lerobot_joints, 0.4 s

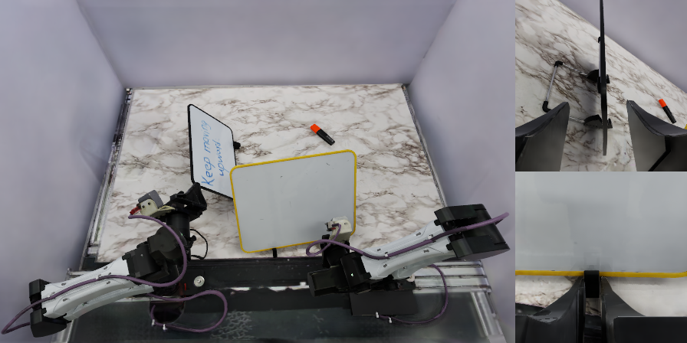R joints 99 68 18 -40 59 89, 101 -161 29, 84 13 -53, 17 -99 1, 12. L joints -70 10 9 2 -76 -36, 203 230 200, 99 13 0, 10 -79 61, 56. Camera -175 50 956, 50 -1 -87, -2 -100 0
{"right_j1.pos": 99.0, "right_j2.pos": 68.2, "right_j3.pos": 17.8, "right_j4.pos": -40.2, "right_j5.pos": 58.6, "right_j6.pos": 89.3, "right_grip.pos": 14, "left_j1.pos": -69.5, "left_j2.pos": 9.6, "left_j3.pos": 8.8, "left_j4.pos": 2.1, "left_j5.pos": -76.2, "left_j6.pos": -36.2, "left_grip.pos": 63}

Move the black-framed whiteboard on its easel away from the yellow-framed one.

{"right_j1.pos": 99.0, "right_j2.pos": 68.2, "right_j3.pos": 17.8, "right_j4.pos": -40.1, "right_j5.pos": 58.6, "right_j6.pos": 89.3, "right_grip.pos": 0, "left_j1.pos": -62.9, "left_j2.pos": 15.8, "left_j3.pos": 6.2, "left_j4.pos": 10.5, "left_j5.pos": -69.1, "left_j6.pos": -36.5, "left_grip.pos": 63}
